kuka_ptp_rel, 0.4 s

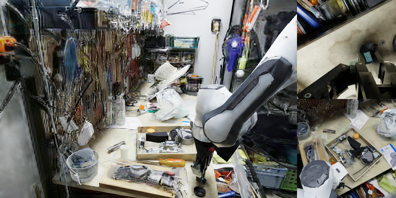R joints -12 -1 4 -151 1 151 -7, 423 -56 16, 0 1 -100, 3 100 1, 19. Camera 217 524 527, 58 -74 -34, -79 -62 1

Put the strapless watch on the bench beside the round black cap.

PTP_REL {A1 -0.13, A2 -0.13, A3 0.18, A4 -0.03, A5 0.00, A6 -0.08, A7 0.04}
GRIP(0.2)
